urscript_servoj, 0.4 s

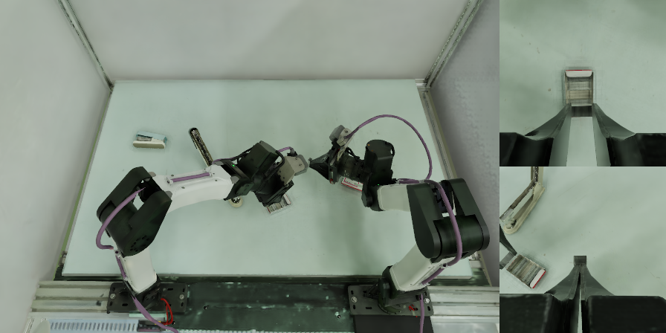R joints 8 94 31 44 -49 -9, 349 -128 112, 50 84 -21, 85 -53 -8, 1. L joints -48 103 63 -12 12 12, 270 -29 72, 26 -59 -76, -90 -43 2, 23. Camera -180 13 973, 51 3 -86, 2 -100 -3
servoj([0.1427, 1.6362, 0.5409, 0.7728, -0.8520, -0.1549]) # right
rq_move(252) # right
servoj([-0.8356, 1.8008, 1.1028, -0.2052, 0.2068, 0.2154]) # left
rq_move(187) # left

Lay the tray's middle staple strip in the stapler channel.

servoj([0.1353, 1.6211, 0.5215, 0.8626, -0.8877, -0.1570]) # right
rq_move(238) # right
servoj([-0.8447, 1.8190, 1.0512, -0.1027, 0.1897, 0.2067]) # left
rq_move(197) # left
